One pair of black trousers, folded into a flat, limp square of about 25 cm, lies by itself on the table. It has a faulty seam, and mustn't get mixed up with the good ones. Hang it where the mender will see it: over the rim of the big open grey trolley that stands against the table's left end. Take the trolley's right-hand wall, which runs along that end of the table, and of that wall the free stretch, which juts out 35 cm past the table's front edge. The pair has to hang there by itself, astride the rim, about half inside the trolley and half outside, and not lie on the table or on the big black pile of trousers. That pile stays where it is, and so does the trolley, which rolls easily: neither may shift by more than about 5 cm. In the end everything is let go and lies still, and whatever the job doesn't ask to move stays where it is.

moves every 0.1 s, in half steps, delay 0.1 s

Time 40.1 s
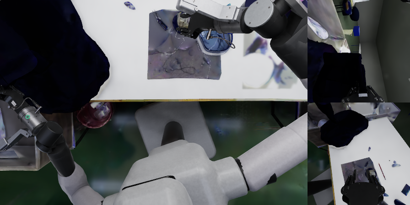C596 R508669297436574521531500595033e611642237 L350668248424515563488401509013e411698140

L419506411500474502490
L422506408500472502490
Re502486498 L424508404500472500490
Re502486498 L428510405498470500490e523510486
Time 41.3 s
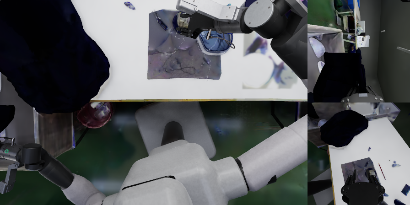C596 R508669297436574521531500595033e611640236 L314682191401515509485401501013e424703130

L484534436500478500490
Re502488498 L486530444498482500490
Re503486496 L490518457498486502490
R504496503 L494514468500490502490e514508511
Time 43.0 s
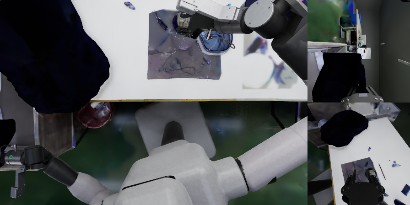C596 R508669297436574521531500595033e612638236 L311689178401513493487401499013e432706132

L525566495
L532582492
L542596492498498498490
L549600491e576512506
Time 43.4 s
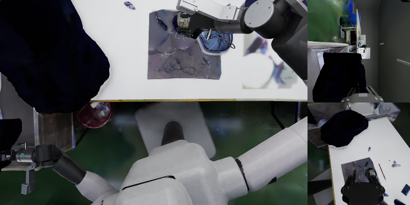C596 R508669297436574521531500595033e612638236 L317702177401511493489401499013e441708132

L556602494
L560594497
L565586500
L569582499e552492481
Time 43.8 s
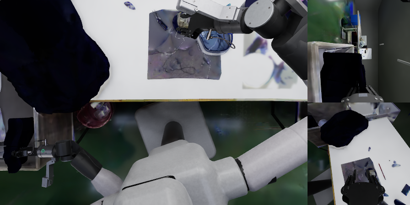C596 R508669297436574521531500595033e612638236 L328718176401512493488401499013e454709132

L573566500e544486472
L578550498
L579540501
L580540499e545482476
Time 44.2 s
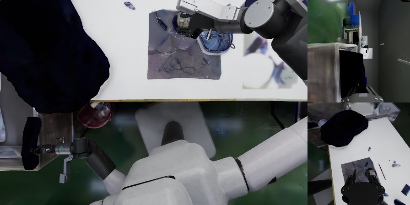C596 R508669297436574521531500595033e612638236 L342727176401512493488401500013e464707129

L570552497e531484477
L561564499
L545584500
L531592500499500494490e506502511
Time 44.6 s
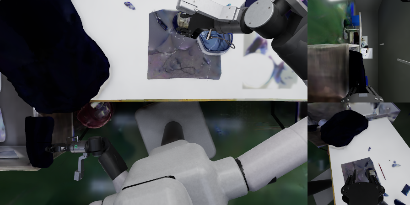C596 R508669297436574521531500595033e612638236 L353737176401511493489401500013e470705127

L511586498e482508507
L498574500
L486568501
L478566500
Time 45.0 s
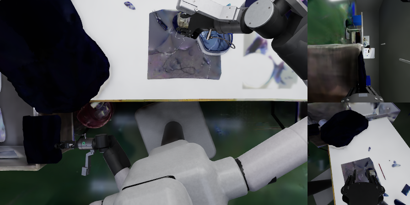C596 R508669297436574521531500595033e612638236 L353751176401512493488401500013e467706130

L478550500e455510504
L480538498e452506493
L490520500
L500514500
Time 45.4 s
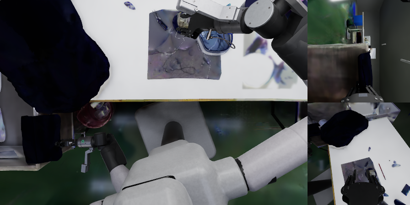C596 R508669297436574521531500595033e612638236 L348757175401512493488401500013e462708131

L506510501
L506510501
L504510501
L504510501
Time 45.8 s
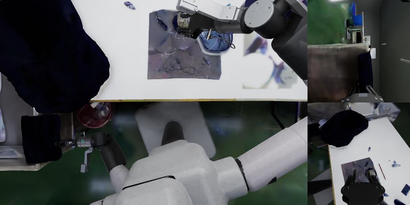C596 R508669297436574521531500595033e612638236 L349757176401512493488401500013e461708131

L504508501
L504506501
L502506500
L502504498
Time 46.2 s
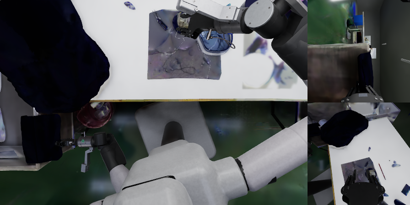C596 R508669297436574521531500595033e612638236 L349758176401513493487401500013e461708131

hold
hold
hold
hold
L500502500500500500540
